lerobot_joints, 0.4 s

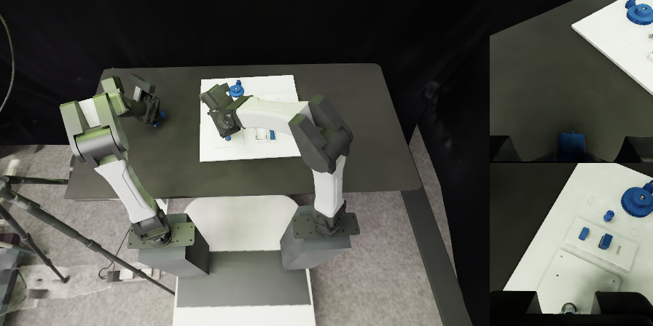R joints 45 109 76 -24 14 15, 329 38 57, 54 20 -82, 42 -91 5, 13. L joints 17 113 69 -15 38 45, 438 303 25, 58 -46 -67, -63 -78 0, 37. Camera -192 2 830, 46 -2 -89, -6 -100 -1
{"right_j1.pos": 45.1, "right_j2.pos": 108.8, "right_j3.pos": 75.7, "right_j4.pos": -24.4, "right_j5.pos": 13.8, "right_j6.pos": 15.3, "right_grip.pos": 18, "left_j1.pos": 17.1, "left_j2.pos": 112.7, "left_j3.pos": 69.3, "left_j4.pos": -14.9, "left_j5.pos": 37.7, "left_j6.pos": 45.1, "left_grip.pos": 50}

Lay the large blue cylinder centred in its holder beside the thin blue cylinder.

{"right_j1.pos": 45.0, "right_j2.pos": 109.1, "right_j3.pos": 75.0, "right_j4.pos": -23.3, "right_j5.pos": 13.7, "right_j6.pos": 15.3, "right_grip.pos": 0, "left_j1.pos": 17.1, "left_j2.pos": 112.7, "left_j3.pos": 69.3, "left_j4.pos": -14.8, "left_j5.pos": 37.7, "left_j6.pos": 45.1, "left_grip.pos": 26}
